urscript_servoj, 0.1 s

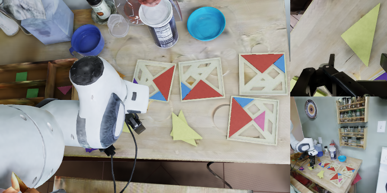R joints -16 -7 25 -166 11 159 47, 330 41 34, -3 1 -100, 76 65 -2, 77. Camera 144 -205 856, 28 24 -93, 7 -97 -23
servoj([-0.2745, -0.1146, 0.4350, -2.9036, 0.1971, 2.7750, 0.8182])
rq_move(31)

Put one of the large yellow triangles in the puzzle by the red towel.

servoj([-0.2358, -0.1702, 0.4561, -2.9586, 0.2576, 2.8118, 0.8677])
